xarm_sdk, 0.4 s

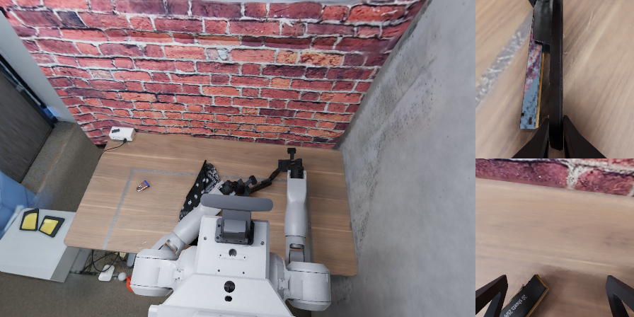R 701 -270 63, 72 8 -69, 12 -99 0, 88. L 511 -57 36, 33 -55 -77, -86 -50 0, 12. Camera -92 -10 1363, 52 2 -85, 7 -100 2
right.set_servo_cartesian([700.6, -269.9, 62.7, 179.8, -46.6, 6.9])
right.set_gripper_position(831)
left.set_servo_cartesian([511.4, -57.4, 35.5, -179.7, -40.0, -59.9])
left.set_gripper_position(116)

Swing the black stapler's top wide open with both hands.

right.set_servo_cartesian([678.6, -285.7, 102.6, 179.6, -54.4, 6.9])
right.set_gripper_position(844)
left.set_servo_cartesian([502.4, -34.8, 75.4, -179.3, -43.8, -59.7])
left.set_gripper_position(246)
